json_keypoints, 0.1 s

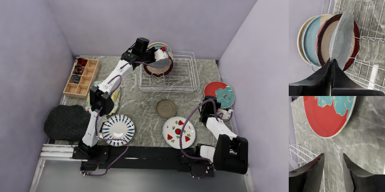R 312 -394 83, 57 -57 -58, -72 -1 -70, 35. L 529 -47 253, 49 -71 -50, -83 -22 -51, 4. Camera -126 11 985, 47 0 -88, 3 -100 2
{"right": {"points": [243.2, -325.5, 152.9, 332.0, -393.9, 101.9, 292.3, -394.4, 63.5]}, "left": {"points": [469.6, 38.6, 312.1, 518.8, -49.8, 246.4, 538.8, -44.5, 258.7]}}

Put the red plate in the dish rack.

{"right": {"points": [245.8, -350.4, 140.4, 316.0, -437.3, 88.2, 283.7, -419.7, 45.8]}, "left": {"points": [467.6, 40.4, 319.4, 519.5, -48.3, 256.6, 536.0, -43.7, 267.0]}}
